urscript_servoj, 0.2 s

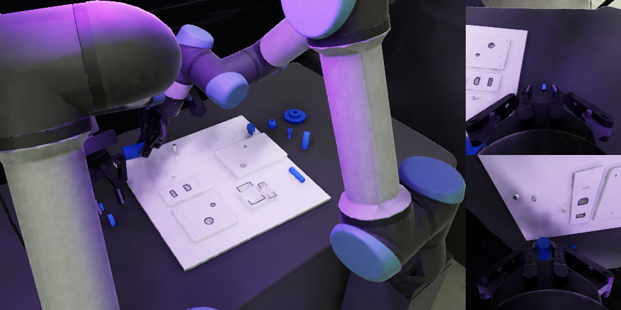R joints -177 -69 116 -148 -63 114, 554 19 94, 16 46 -88, -95 33 0, 30. L joints -202 -64 102 -103 -99 161, 480 161 57, -45 2 -89, 2 100 1, 43. Camera -272 427 835, 59 -48 -65, -63 -77 0
servoj([-3.0934, -1.1965, 2.0164, -2.5910, -1.1047, 1.9917]) # right
rq_move(164) # right
servoj([-3.5239, -1.1168, 1.7881, -1.7954, -1.7221, 2.8138]) # left
rq_move(126) # left

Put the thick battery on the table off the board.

rq_move(255) # right
servoj([-3.5002, -1.1046, 1.7802, -1.9029, -1.8096, 2.5122]) # left
